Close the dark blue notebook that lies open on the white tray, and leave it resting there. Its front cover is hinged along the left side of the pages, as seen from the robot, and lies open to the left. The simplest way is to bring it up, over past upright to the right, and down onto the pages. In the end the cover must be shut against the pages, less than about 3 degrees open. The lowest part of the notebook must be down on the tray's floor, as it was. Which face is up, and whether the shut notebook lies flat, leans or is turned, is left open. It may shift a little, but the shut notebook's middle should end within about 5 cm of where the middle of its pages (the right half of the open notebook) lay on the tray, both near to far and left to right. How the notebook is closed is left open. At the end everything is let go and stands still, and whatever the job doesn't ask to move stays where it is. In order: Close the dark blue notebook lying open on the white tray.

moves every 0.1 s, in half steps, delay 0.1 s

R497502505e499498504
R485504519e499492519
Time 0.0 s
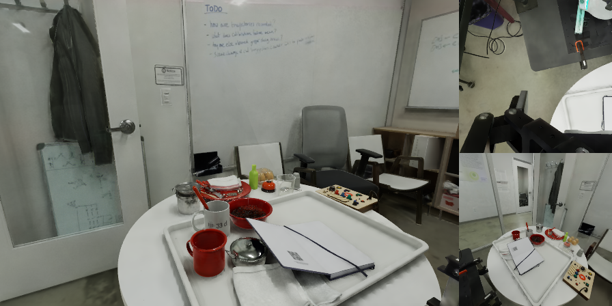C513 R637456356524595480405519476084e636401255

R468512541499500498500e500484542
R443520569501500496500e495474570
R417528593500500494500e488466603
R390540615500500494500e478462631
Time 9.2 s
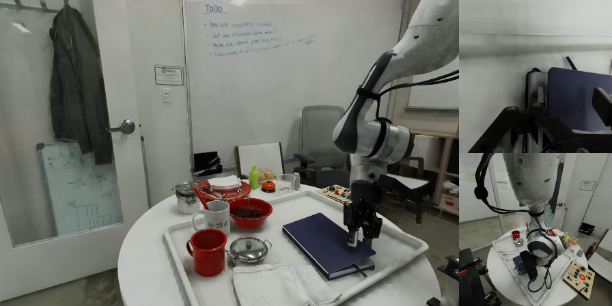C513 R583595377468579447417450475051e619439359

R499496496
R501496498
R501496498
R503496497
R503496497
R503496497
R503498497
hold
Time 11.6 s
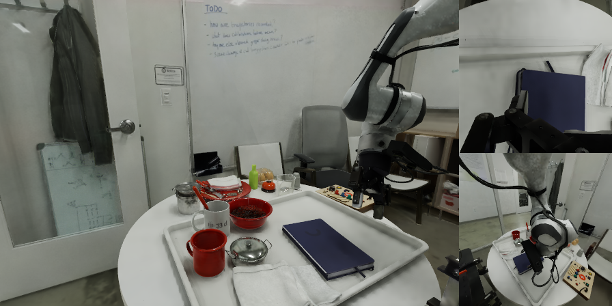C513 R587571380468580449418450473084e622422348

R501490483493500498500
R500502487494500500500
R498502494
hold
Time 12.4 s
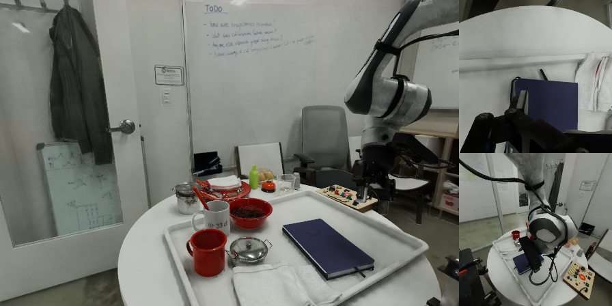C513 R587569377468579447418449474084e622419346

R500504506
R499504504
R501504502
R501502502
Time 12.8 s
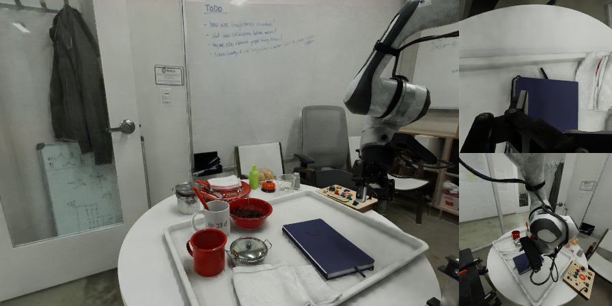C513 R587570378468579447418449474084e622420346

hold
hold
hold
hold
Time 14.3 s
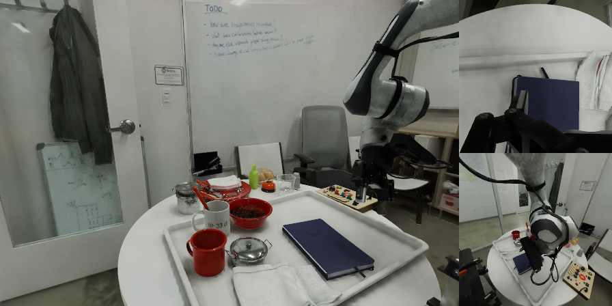C513 R587570378468579447418449474084e622420346

done
